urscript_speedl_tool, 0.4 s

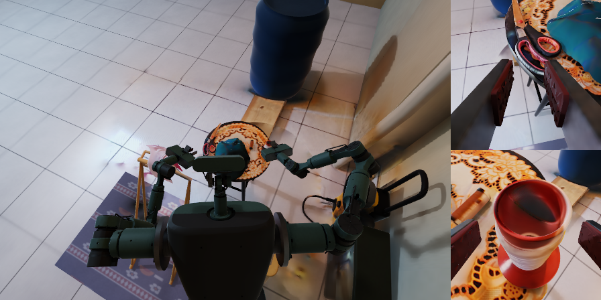R 236 1172 681, -22 62 75, 96 0 28, 69. L -202 1138 630, 48 61 63, 79 0 -61, 21. Camera 1241, -2 87 49, 100 2 0

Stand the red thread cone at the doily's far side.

speedl(in_tool([0.002, -0.001, 0.012, 0.00, 0.00, 0.00]), a=5) # right
rq_move(76) # right
speedl(in_tool([0.000, 0.000, 0.000, 0.00, 0.00, 0.00]), a=5) # left
rq_move(195) # left
